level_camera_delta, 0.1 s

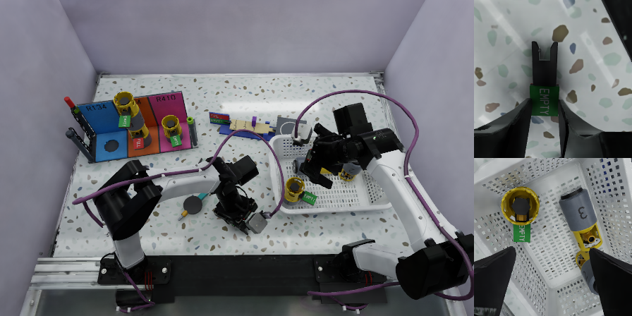R 224 779 412, -43 85 31, 38 -14 92, 83. L -9 938 315, 30 91 -28, -59 -6 -81, 31. Camera 967, 0 87 49, 100 0 0

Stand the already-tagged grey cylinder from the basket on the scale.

R482555474483470499501 L509485492504469496485
